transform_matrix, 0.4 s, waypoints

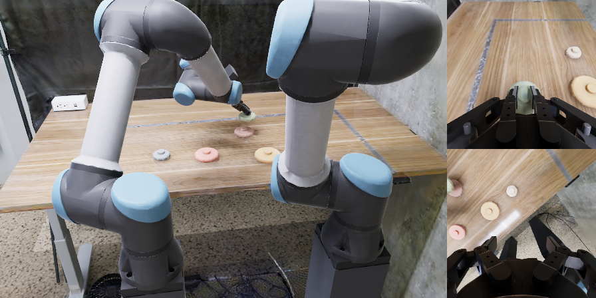R 331 -248 316, -2 0 -100, -67 -74 1, 85. L 630 -100 107, 0 -70 -71, -100 0 0, 20. Camera -651 167 713, 85 -12 -51, -15 -99 -1
right matrix: 0.745 -0.667 -0.021 0.331 -0.667 -0.745 0.000 -0.248 -0.016 0.014 -1.000 0.316; gripper: 0.085
left matrix: 0.003 -1.000 -0.002 0.630 -0.711 -0.001 -0.703 -0.100 0.703 0.003 -0.711 0.107; gripper: 0.020

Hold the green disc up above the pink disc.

left matrix: 0.006 -1.000 -0.005 0.633 -0.712 -0.001 -0.702 -0.108 0.702 0.007 -0.712 0.104; gripper: 0.000
